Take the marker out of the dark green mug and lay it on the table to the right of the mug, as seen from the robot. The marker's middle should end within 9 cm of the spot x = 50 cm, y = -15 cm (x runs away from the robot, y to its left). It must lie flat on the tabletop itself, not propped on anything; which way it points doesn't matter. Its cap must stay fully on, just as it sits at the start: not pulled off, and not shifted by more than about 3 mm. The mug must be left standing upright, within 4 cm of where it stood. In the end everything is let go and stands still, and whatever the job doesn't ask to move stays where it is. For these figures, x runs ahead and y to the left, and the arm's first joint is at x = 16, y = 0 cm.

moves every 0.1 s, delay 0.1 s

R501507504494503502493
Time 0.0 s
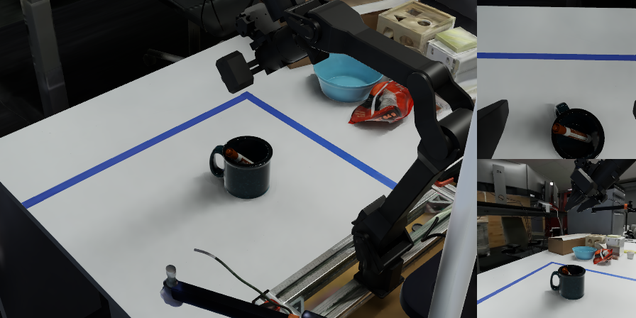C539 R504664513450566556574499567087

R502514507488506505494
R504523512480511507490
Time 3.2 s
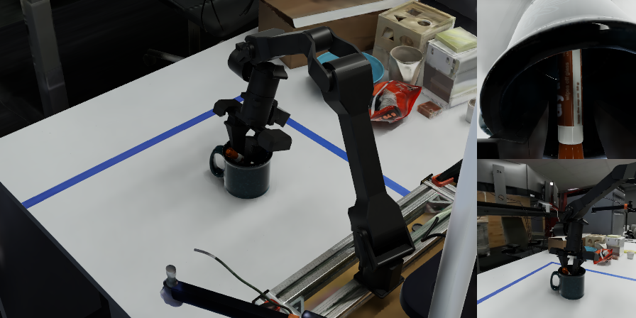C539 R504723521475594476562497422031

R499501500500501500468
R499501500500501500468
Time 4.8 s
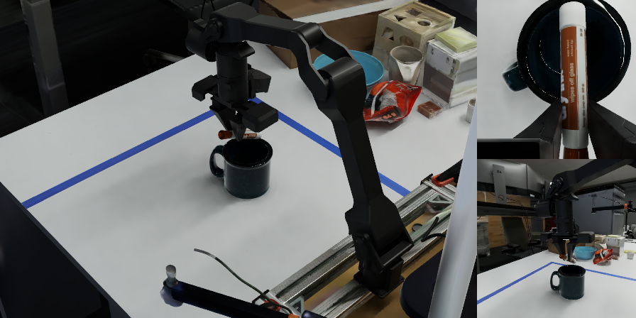C539 R502706519505600501570497429013

hold
hold
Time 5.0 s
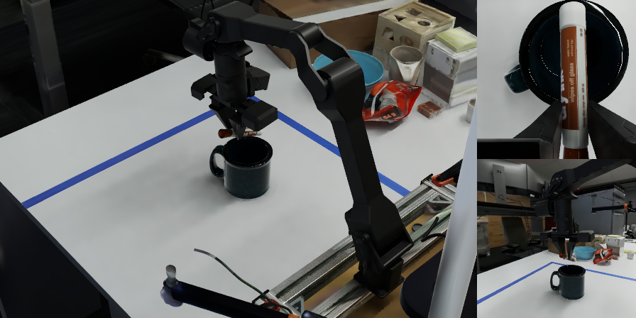C539 R502706520507600502570497428013

hold
hold
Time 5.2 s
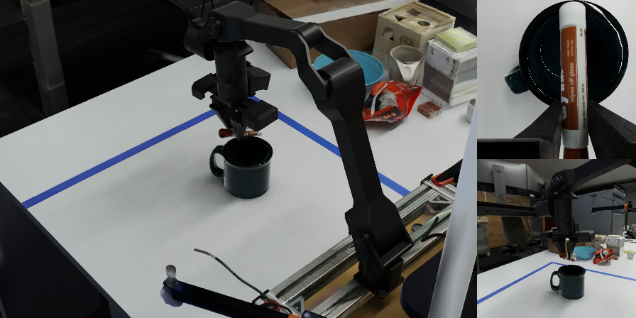C539 R502706520506600502569497428013

R506500502502493501490
R512500504503486502490
R522501507505477504490
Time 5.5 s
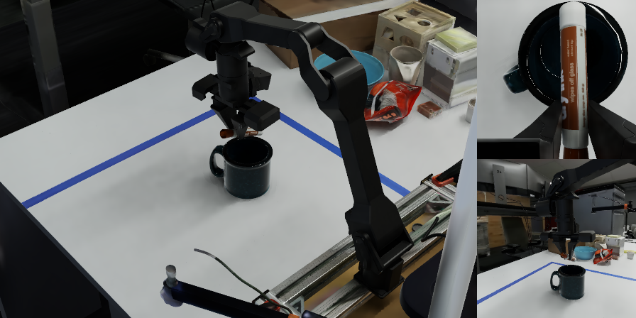C539 R503706520505600503574498432013

R528503508506471505490
R532506509508465505490
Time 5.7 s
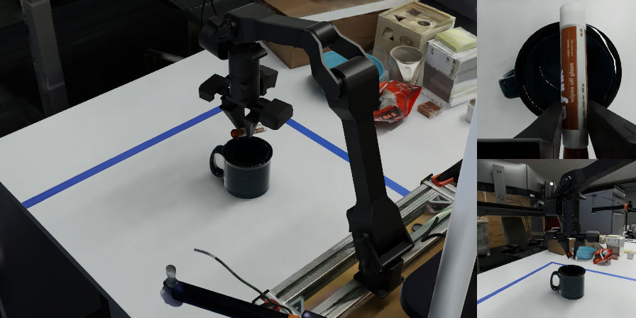C539 R508706521501600507584503446013

R533509509510463504490
R533512510512462503490
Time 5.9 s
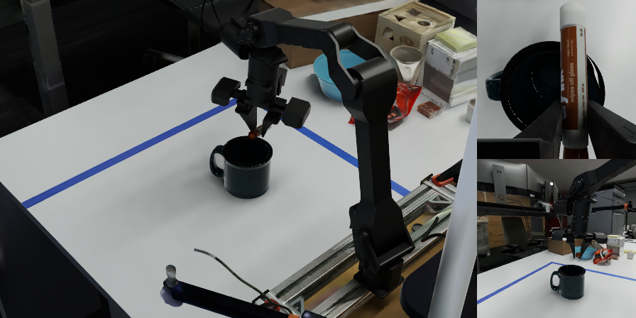C539 R515708523494599512595509469013

R533514510513463502490
R532519509514463501490
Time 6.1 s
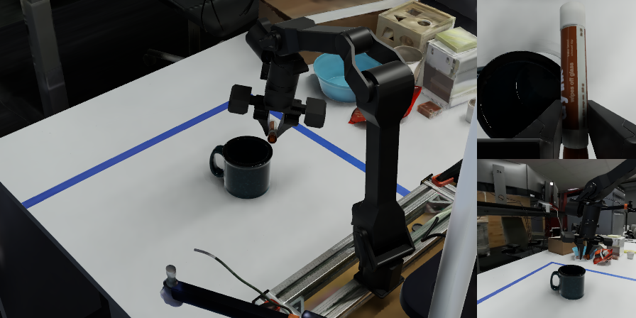C539 R521710525488598518599513495013

R531522509515464500490
R528530508516464499490
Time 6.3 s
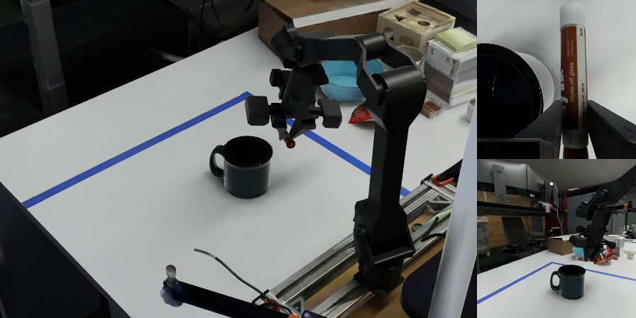C539 R528714527481596523597514522013

R526535508518465498490
R520538506515472498490
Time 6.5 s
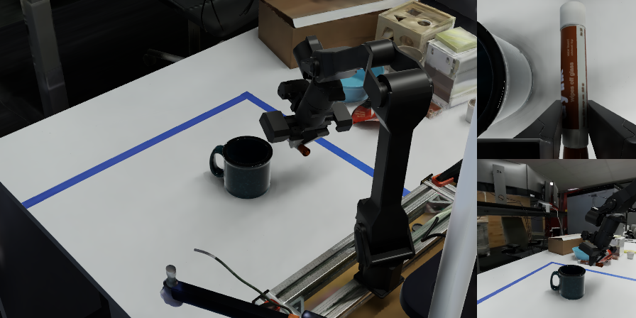C539 R533720528475593528588510546013

R515539504512478498490
R508532503506489499490
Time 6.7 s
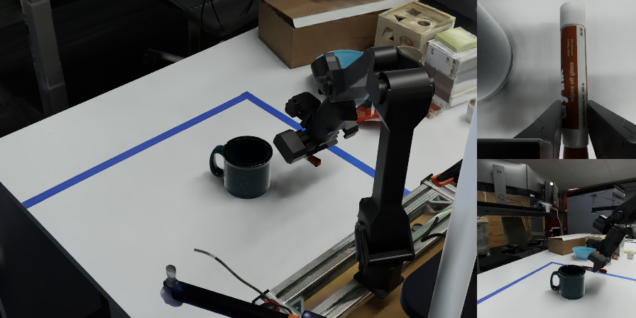C539 R537728529470590532578504563013

R505527501502496500490
R502517500
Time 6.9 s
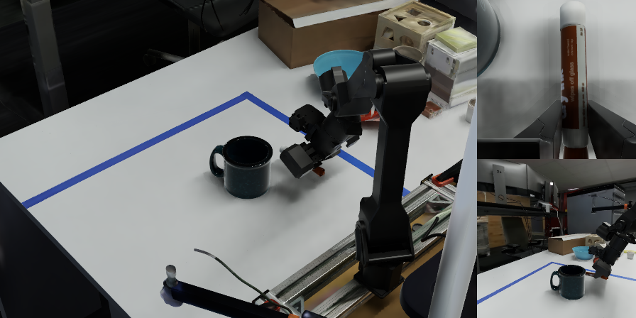C539 R538734530468589533573501568013

R501513499
R500508500
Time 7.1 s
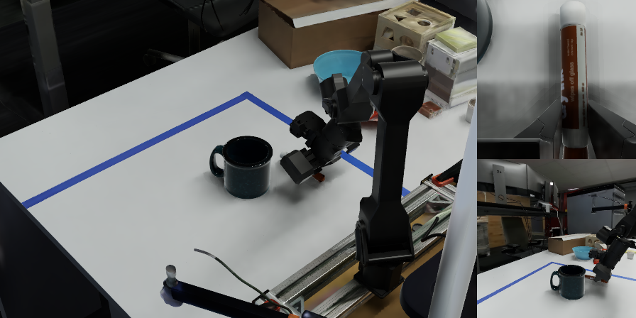C539 R539738530467589533574502568013

R500505500
R500502499
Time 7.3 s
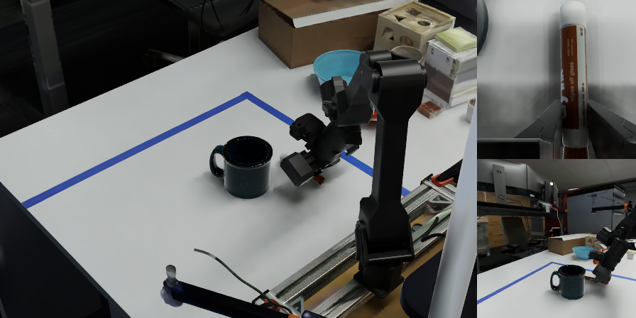C539 R539739530467589533574502568013

hold
hold
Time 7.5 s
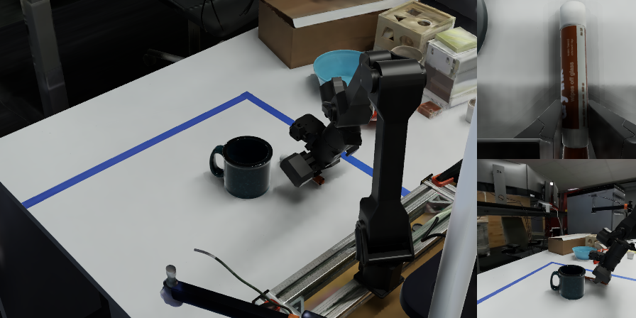C539 R539739530467589533574502568013

hold
R500500500500500500527
R500500500500500500527
R500498500500500500524
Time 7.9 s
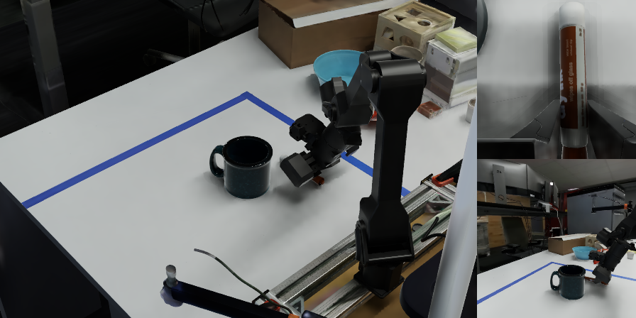C539 R538739530467588533573502568037

R501498500
R501491499500500500512
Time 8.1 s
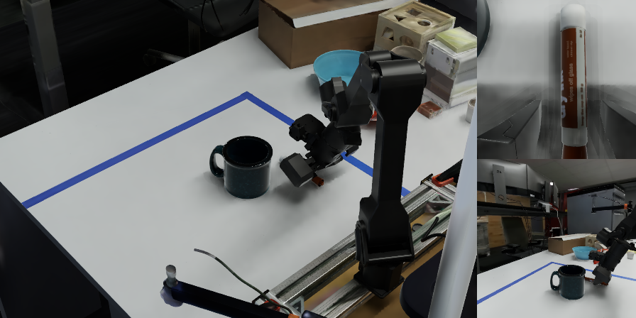C539 R539739529467589533573502568041

R502484499501500500513
R504472497501500500539
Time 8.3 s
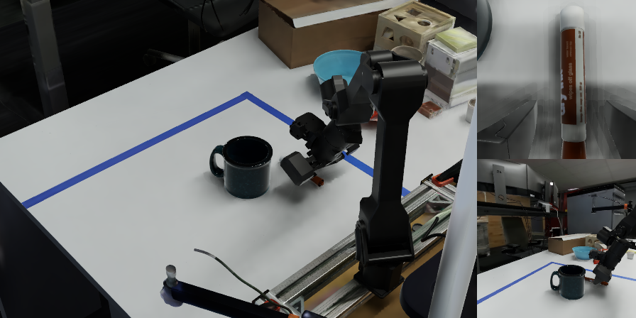C539 R539737529467589533573502568051

R505464495500500500530
R505458494500500500518
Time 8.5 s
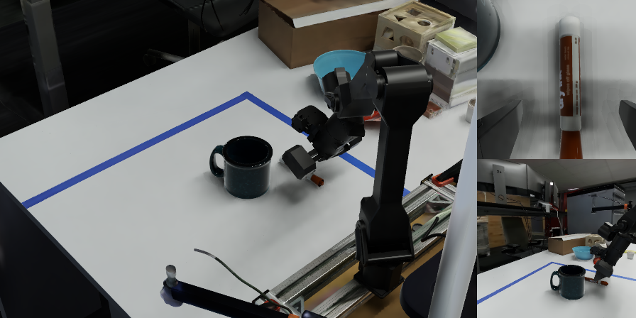C539 R540731528467588533573502568078

R505458494
R504467496
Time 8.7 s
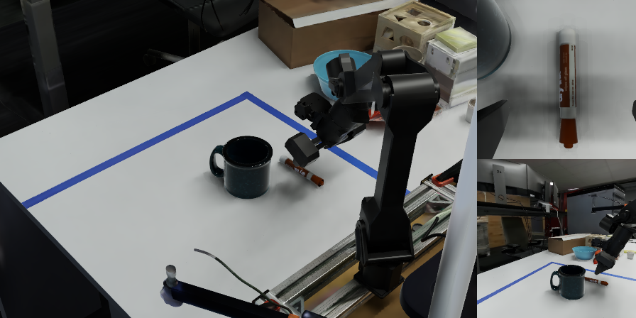C539 R541723527467588533573502568086

R503477497
R502489499
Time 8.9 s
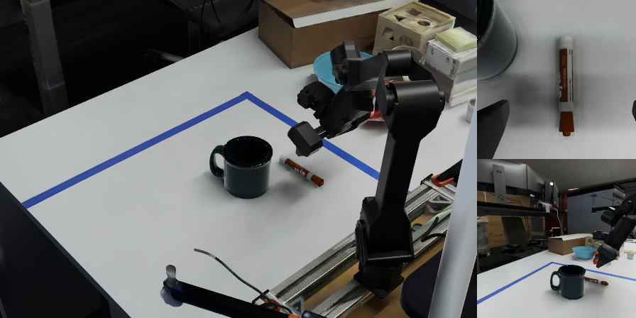C539 R542716527467588533573502568086

R501496500
hold
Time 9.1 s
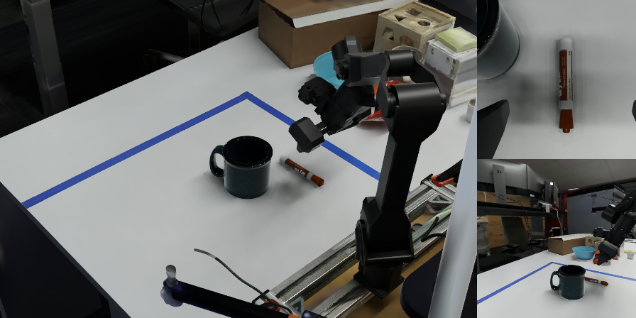C539 R542715527467588533573502568086

hold
hold
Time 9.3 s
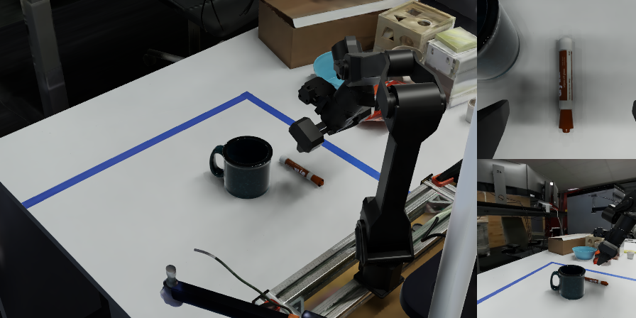C539 R542715527467588533573502568086

hold
hold
